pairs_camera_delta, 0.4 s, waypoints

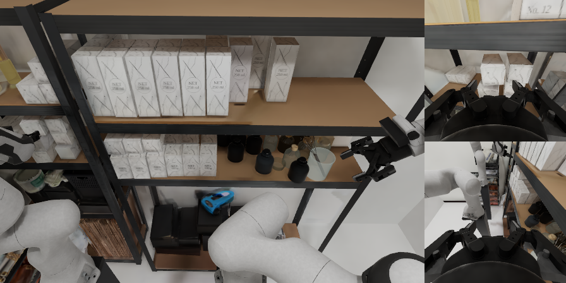R 424 79 740, -77 48 42, 1 -66 76, 85. L -797 -32 1020, -14 -38 91, 99 -9 11, 85. Camera 869, 0 -75 -66

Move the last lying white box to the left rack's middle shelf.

R: rotation rx=-0.1 ry=+0.0 rz=+0.1 | L: position x=+0 y=+3 z=-16 rotation rx=+1.2 ry=-0.3 rz=-0.4 grip=+1
